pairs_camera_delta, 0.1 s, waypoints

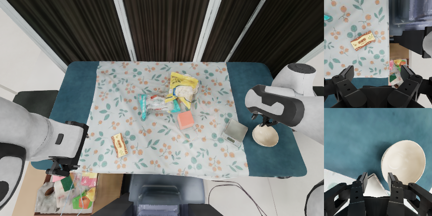R 486 63 688, 16 58 80, 41 70 -58, 38. L -262 138 442, 0 43 90, -7 90 -43, 85. Camera 761, -2 -40 -92

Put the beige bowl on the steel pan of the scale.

R: position x=+15 y=-1 z=+0 rotation rx=-0.5 ry=-0.1 rz=+4.6 grip=-1
